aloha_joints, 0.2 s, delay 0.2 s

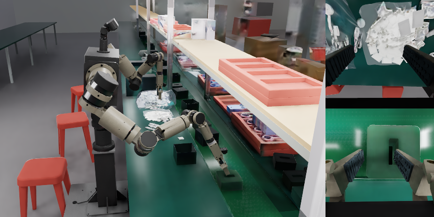R joints 151 -71 49 64 33 -77 -155, 581 -492 55, 46 0 -89, 0 -100 0, 51. L joints -128 -72 120 -116 -42 133 -49, 378 453 130, -3 2 -100, 1 -100 -2, 76. Camera 93 -1769 858, 13 93 -34, 99 -14 0
[-2.236, -1.249, 2.089, -2.031, -0.730, 2.315, -0.858, 1.00, 2.631, -1.240, 0.854, 1.118, 0.569, -1.352, -2.698, 0.68]

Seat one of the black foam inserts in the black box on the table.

[-2.236, -1.249, 2.089, -2.031, -0.730, 2.315, -0.858, 1.00, 2.635, -1.223, 0.788, 1.102, 0.597, -1.307, -2.652, 0.69]
